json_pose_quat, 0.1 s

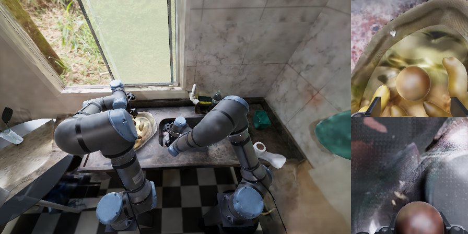R 476 48 27, 0 26 -97, 71 -68 -18, 55. L 597 350 236, 0 0 -100, -26 -97 0, 88. Camera -100 15 1060, 64 -2 -77, -3 -100 -1
{"right": {"position": [0.476, 0.048, 0.027], "rotation": [0.120, -0.917, -0.378, -0.049], "gripper": 0.055}, "left": {"position": [0.597, 0.350, 0.236], "rotation": [0.000, -0.992, 0.129, 0.000], "gripper": 0.088}}

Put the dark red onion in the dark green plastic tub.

{"right": {"position": [0.476, 0.044, 0.039], "rotation": [0.119, -0.917, -0.377, -0.049], "gripper": 0.014}}
